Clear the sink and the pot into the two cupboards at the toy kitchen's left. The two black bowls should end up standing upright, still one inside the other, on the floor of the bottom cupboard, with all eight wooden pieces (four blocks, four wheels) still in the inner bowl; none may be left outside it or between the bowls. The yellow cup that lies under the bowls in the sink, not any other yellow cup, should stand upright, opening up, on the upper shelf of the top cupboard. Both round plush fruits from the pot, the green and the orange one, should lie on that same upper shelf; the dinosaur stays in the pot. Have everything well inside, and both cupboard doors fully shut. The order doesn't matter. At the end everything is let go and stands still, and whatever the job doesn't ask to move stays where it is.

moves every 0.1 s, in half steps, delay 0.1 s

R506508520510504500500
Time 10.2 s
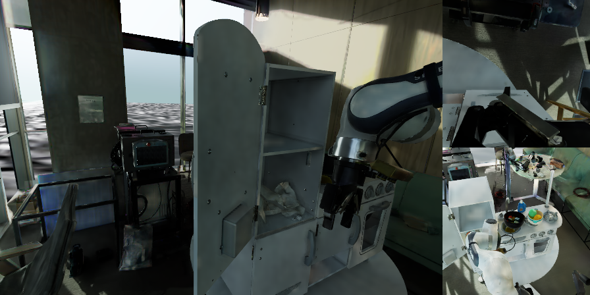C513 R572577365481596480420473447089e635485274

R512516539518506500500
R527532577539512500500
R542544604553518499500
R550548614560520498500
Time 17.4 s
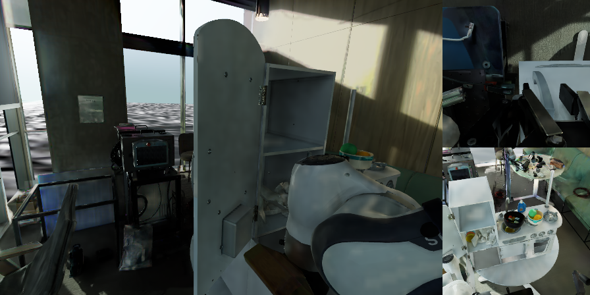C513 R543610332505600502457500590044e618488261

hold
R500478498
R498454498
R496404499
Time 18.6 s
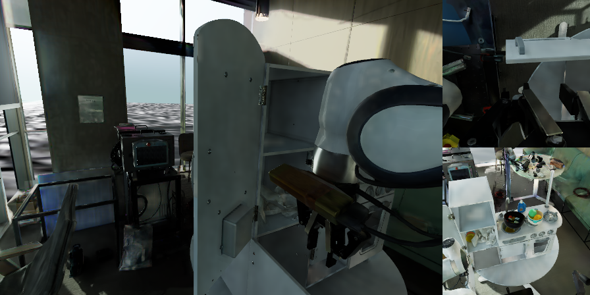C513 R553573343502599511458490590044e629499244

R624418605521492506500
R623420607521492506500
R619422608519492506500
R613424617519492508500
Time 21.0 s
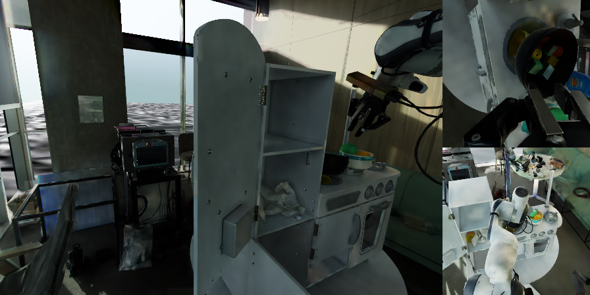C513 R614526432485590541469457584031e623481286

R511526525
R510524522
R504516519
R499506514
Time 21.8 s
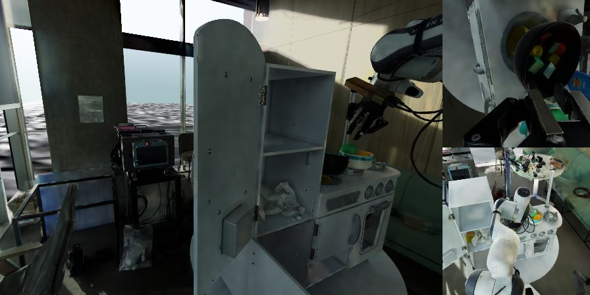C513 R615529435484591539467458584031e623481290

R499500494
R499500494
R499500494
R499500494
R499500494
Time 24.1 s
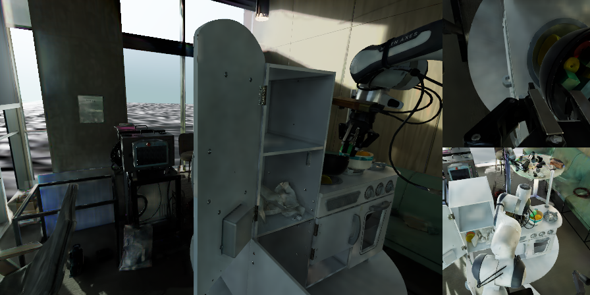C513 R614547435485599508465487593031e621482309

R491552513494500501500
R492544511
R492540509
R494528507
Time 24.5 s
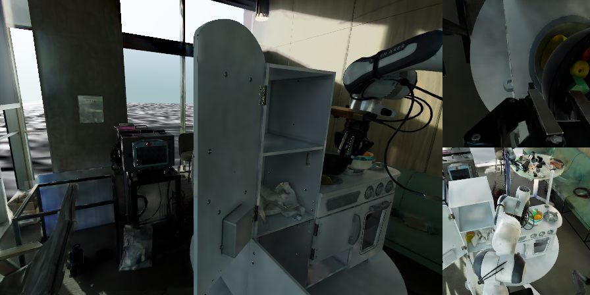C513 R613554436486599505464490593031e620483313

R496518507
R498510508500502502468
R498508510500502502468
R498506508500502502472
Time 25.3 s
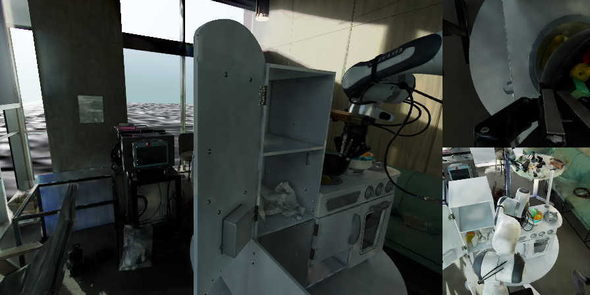C513 R612556436485599505465490593005e620483313

R501508506498500500495
R504490499
R508470489
R514450480
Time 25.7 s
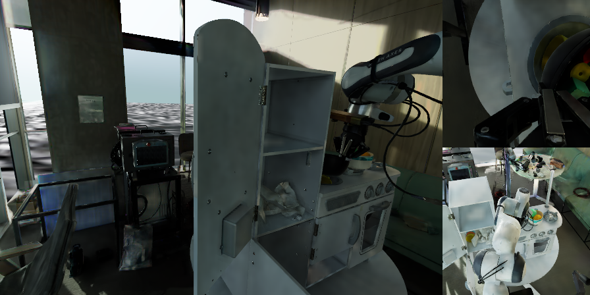C513 R612556436485599505465490593005e620483313

R518430473
R520424471
R518426473
R515442476
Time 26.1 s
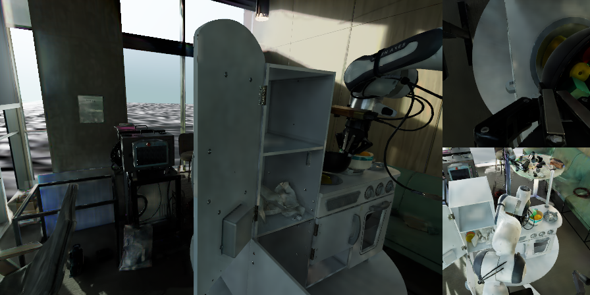C513 R613552435484599503465491593005e621483313

R512458480
R511470484
R511474486
R511476488
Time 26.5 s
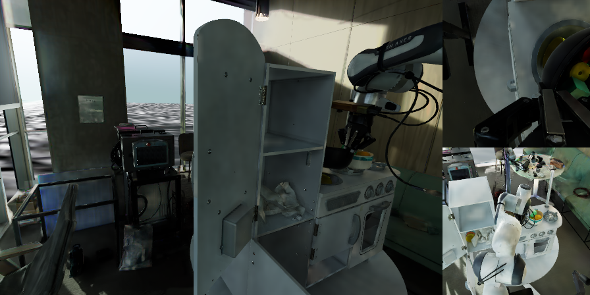C513 R613548434484599504465491593005e621482311

R511474488
R511476488
R508482491
R503490495
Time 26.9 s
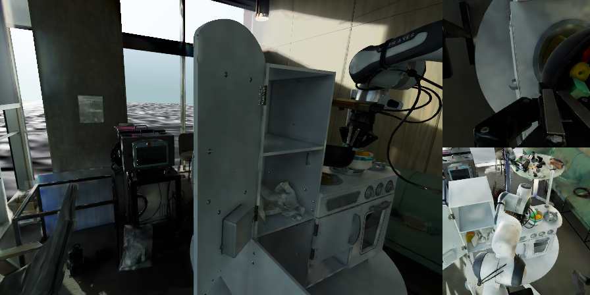C513 R614546432485599504465491593005e621482310

hold
R498504502
R498506502
R498506502
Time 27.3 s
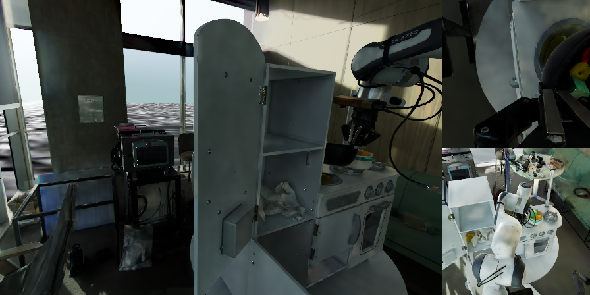C513 R615545432485599504465491593005e621482309

R498506502
R498506502
R498506502
R500504502
R500504502
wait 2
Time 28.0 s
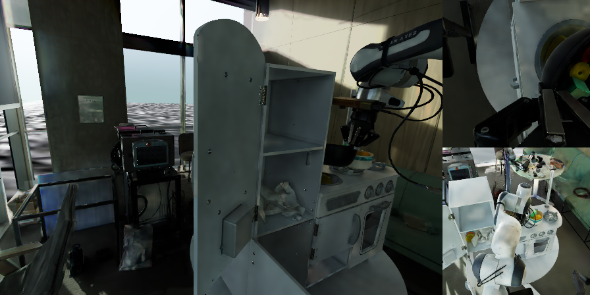C513 R614545432485599504465491593005e621482309

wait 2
R500500478502504500495
R501502453502508498495
R499506402503516495495
R499504355506522491495
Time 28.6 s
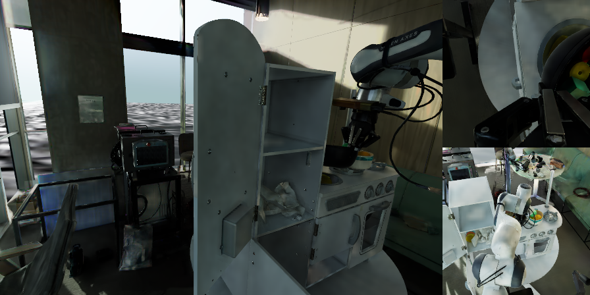C513 R615546429486599503467493594005e621482306

R496504318506528489495
R495506295508530489495
R490516288510526490495
R484528289510522490495
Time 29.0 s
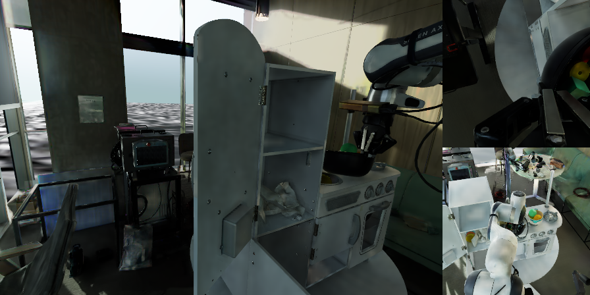C513 R614547408493600503479495598005e622481286

R463550301506508491495
R444566315502496490495
R418586341496478491495
R397598365491466494495
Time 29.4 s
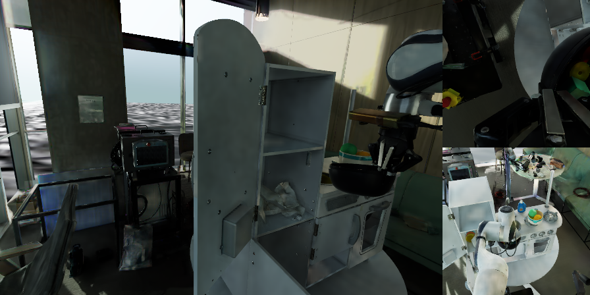C513 R608553381500600504482496598005e623488260

R380608388488456498495
R371612402485450501495
R386630428487454504495
R403646446491460506495
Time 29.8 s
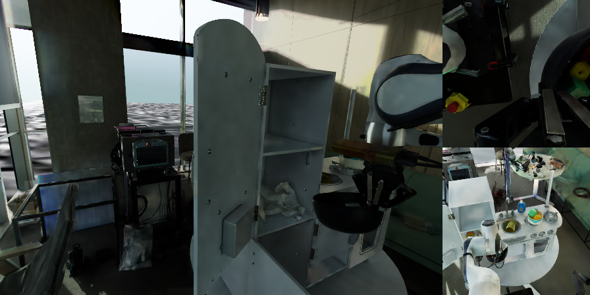C513 R592569364505600498464504593005e626492252

R431666470493470507495
R450678486494478507495
R458678508498484510495
R456672524502488511495
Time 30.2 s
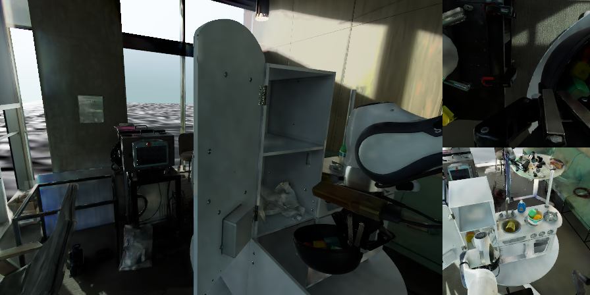C513 R583593359506600497452506588005e627489259

R447650550509490516495
R437634571514492519495
R431618588518492522495
R431610600522494523495
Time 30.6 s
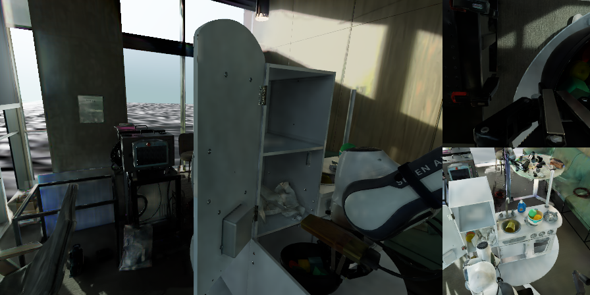C513 R577615367501600505449496586005e620483277

R432608607522494521495
R434608613524496521495
R433608619525496519495
R433612621524498521495
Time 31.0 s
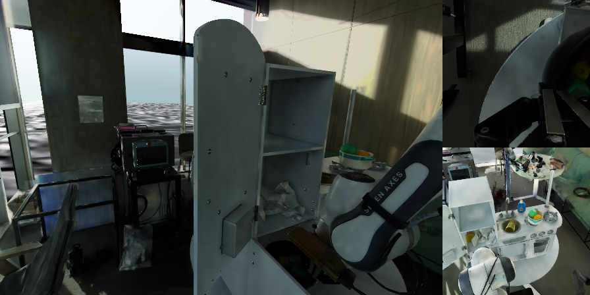C513 R568629381490598519448479583005e611482304

R435614621525500519495e409592708
R437616622527500518495
R445604609522500513495
R454590597517498507495
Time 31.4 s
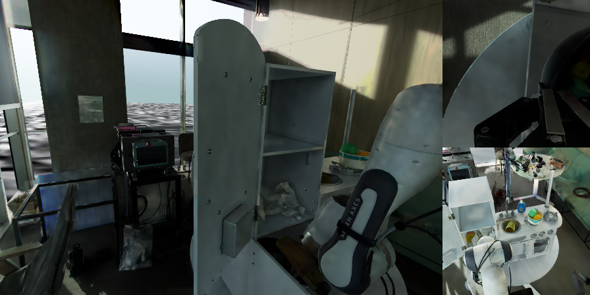C513 R559642396479593531452463579005e602492331

R465570585511498504495
R470552578508498500495
R480536557506498499495
R490528541505498497495
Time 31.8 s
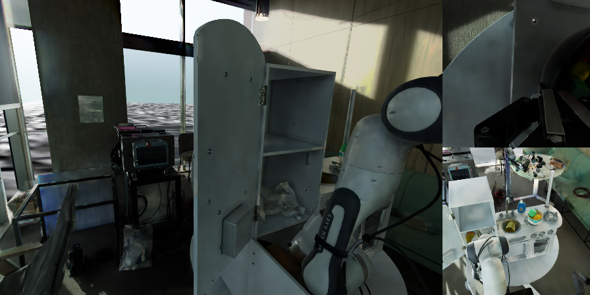C513 R553653405477591534454459578005e595503345

R497518526505496497495
R503510517505496497495
R505504515505496497540
R505500513505496497540
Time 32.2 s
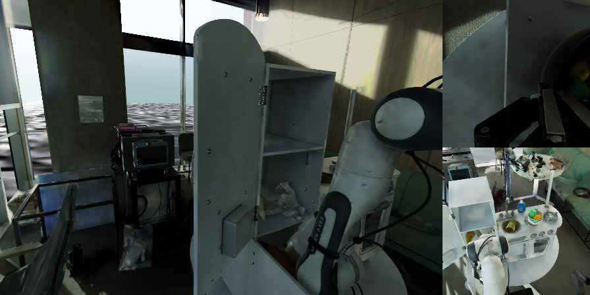C513 R552656408477591534454458578006e593507348

R506500511505496497540
R509504506503496496540
R509506504503496496534
R506506501503498496525
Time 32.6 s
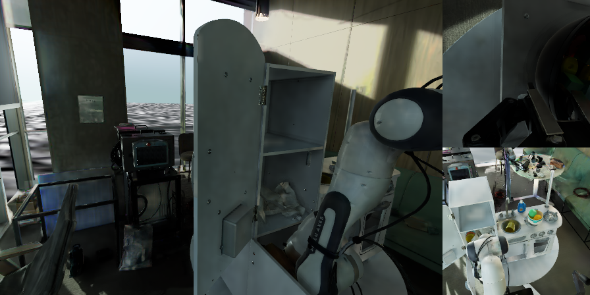C513 R552656410476590536453457577037e593507348

R504506501500498498517
R500504498500500498508
hold
hold
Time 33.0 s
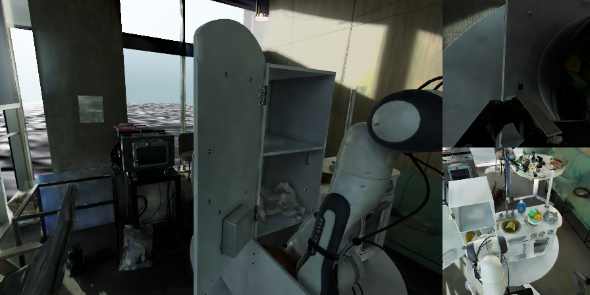C513 R552657409477591536452458577059e592507348

hold
hold
hold
hold
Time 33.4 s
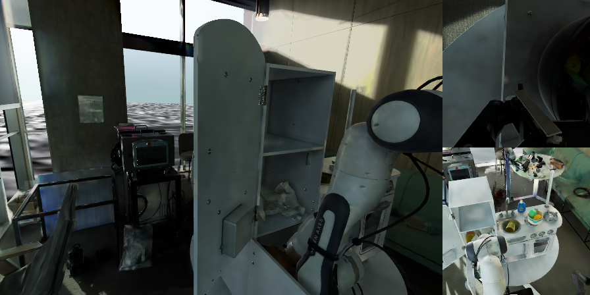C513 R552657410477590536452457577059e592507348

hold
hold
hold
hold
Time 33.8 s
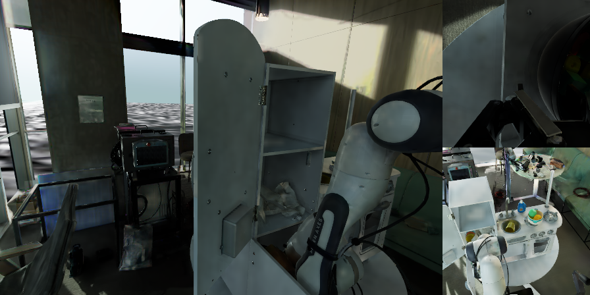C513 R552656410478590536452457577059e592507347

R506476491502498502500
R512454482
R522428464
R533406448498500500500
R555394409482500490500
R574390374464500478500
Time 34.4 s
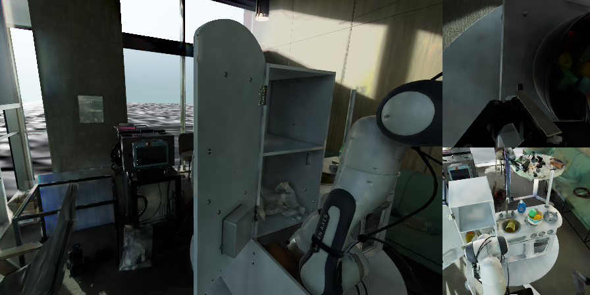C513 R554650408477590537452456576059e595502342

R580372355455500472495
R582350349453500472495
R569326363462498474480
R556314377472496478483
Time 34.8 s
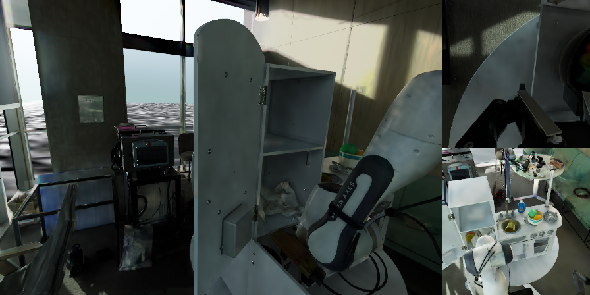C513 R561636391488598516448480583052e606487321

R542308392479494482470
R536308401485494485479
R525316407486492487470
R512324411486490489479
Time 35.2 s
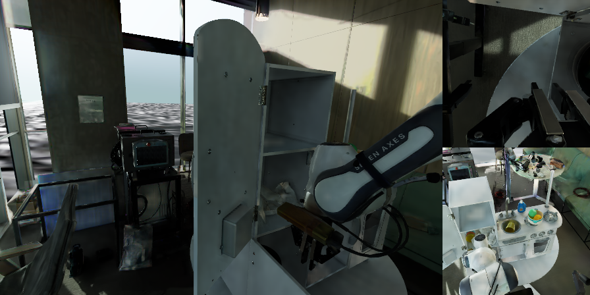C513 R565609378497600503444495583020e618481291

R482358409488482489484
R456392405490474490493
R419436396492464488500
R394468391494454489500
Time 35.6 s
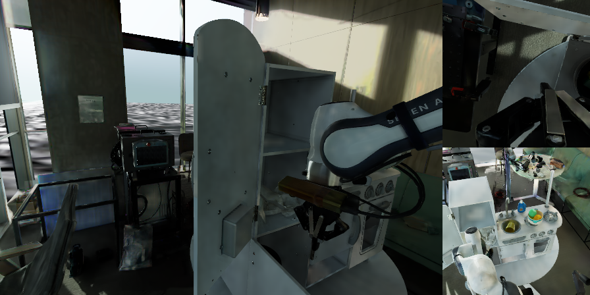C513 R560588364500600498436502577000e626483275

R385486393494452489500
R388492400492452488500
R409508424492462488500
R428522445492470490500
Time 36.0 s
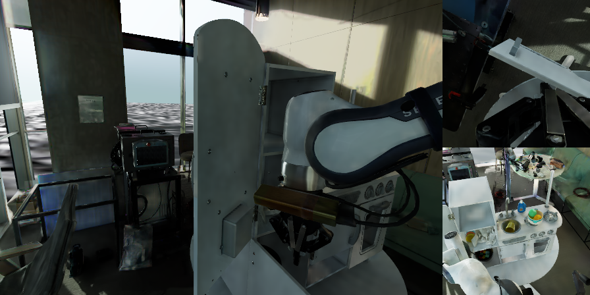C513 R542585347504600497419505558000e626483275

R461558472494482491500
R487586493495492493500
R520590514497496495500
R546584526498496498500
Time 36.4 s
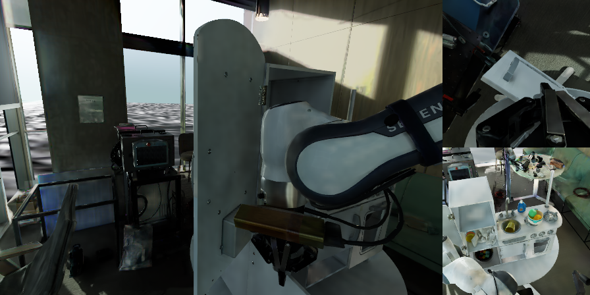C513 R534592341507600495413509549000e622482281

R574554539500490500500
R594526550502486502500
R604508560501478504500e531508459
R611498565503472505500e536508452
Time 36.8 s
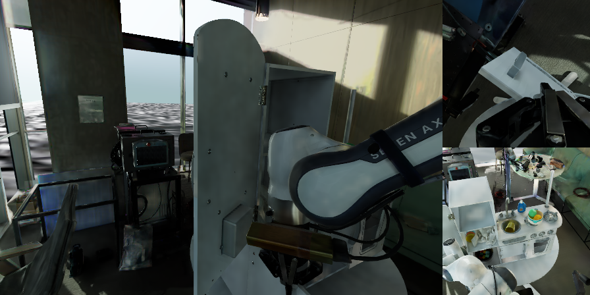C513 R541601345507599492411510544000e620481284

R608494569505468505500
R606494572507466506500
R597496577509466506500
R592496582509464504500
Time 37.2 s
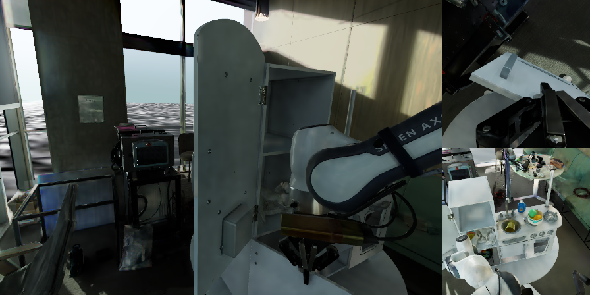C513 R553601354504600492404506529000e623482282

R581498586513464505500
R572498586515464505500
R561500584521466506500
R553502580523466507500
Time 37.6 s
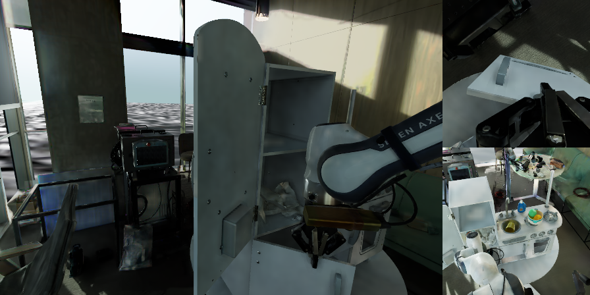C513 R562601366499600497401500511000e625482282

R545502572523468507500
R538502563522470504500
R533502558522472502500
R530504555522474500500
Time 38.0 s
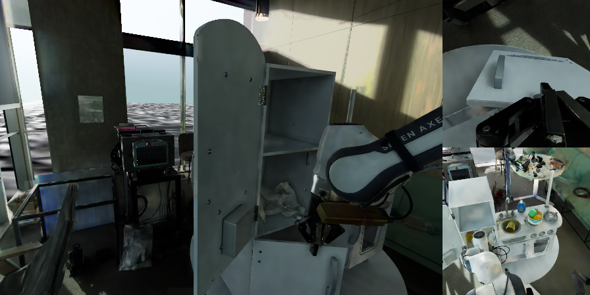C513 R565600377493600507400493495000e626481283

R526506552520476500500
R525506550519478498500
R524506544517480497500
R521506539515482497500
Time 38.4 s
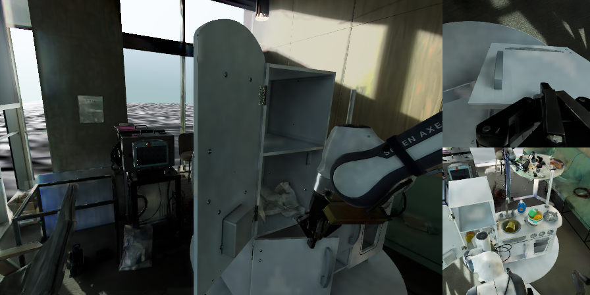C513 R566600384489598515402492482000e626481284

R519506537513484496500
R518506534513484496500
R516506534513486495500
R516506532513486495500
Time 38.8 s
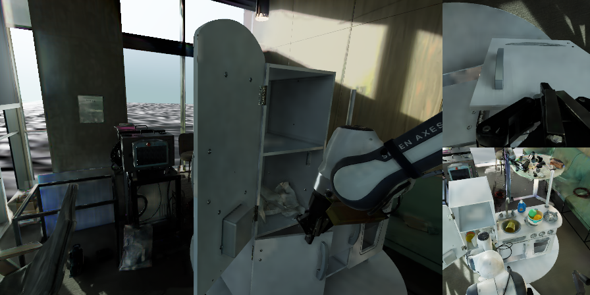C513 R566600388487597520404493474000e626481286

R514504531513486496500
R516504532513484496500
R514504531511484496500
R512504529511486496500
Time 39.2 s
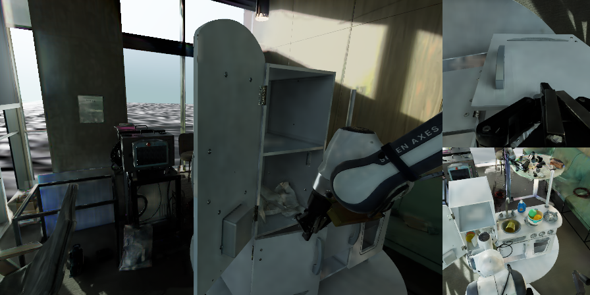C513 R566600392486596524406494467000e625481288

R511504527509488496500
R507504526509488496500
R507504526509490496500
R505502526509490496500
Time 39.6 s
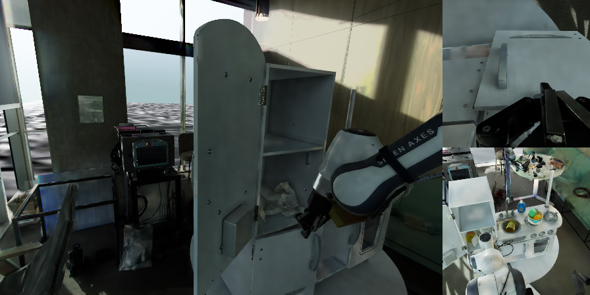C513 R566601395484595527408496461000e624481290

R503502525509490496500
R503500527509490496500
R504500521507492495500
R507500518505494497500
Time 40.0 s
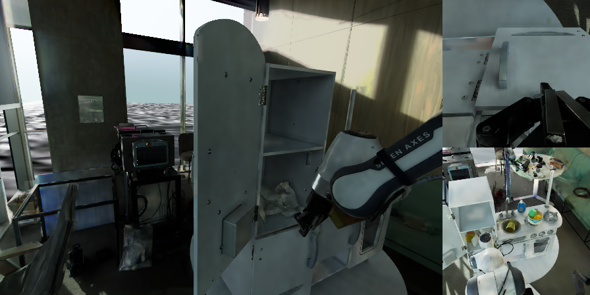C513 R566601397484594530410498457000e624481292

R507500514
R508500512
R506500509
R506500509
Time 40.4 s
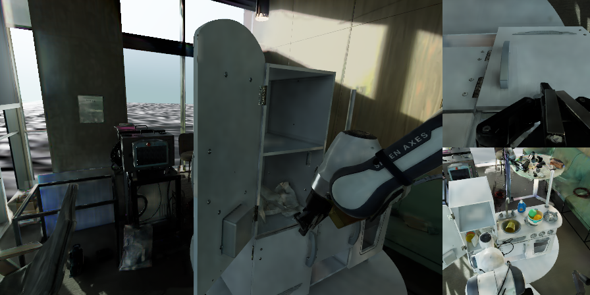C513 R566601398483594530410498456000e623481292

R505500507
R503502505
hold
hold
